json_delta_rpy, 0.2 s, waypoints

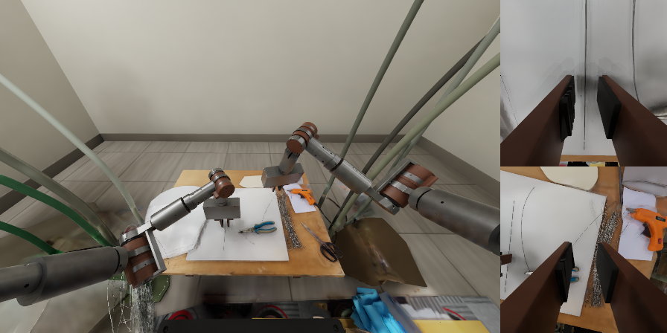R 682 -113 174, 33 8 -94, 22 -98 0, 22. L 604 112 29, 1 -1 -100, 3 -100 1, 20. Base. Camera 152 2 699, 79 0 -61, 0 -100 0

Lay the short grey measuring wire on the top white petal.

{"right": {"position": {"x": 0.1, "y": -0.2, "z": -0.3}, "rotation": {"roll": 0.0, "pitch": 0.4, "yaw": 0.1}, "grip": 0.29}, "left": {"position": {"x": 0.0, "y": 2.0, "z": -4.0}, "rotation": {"roll": 0.8, "pitch": -0.5, "yaw": 0.0}, "grip": 0.29}}
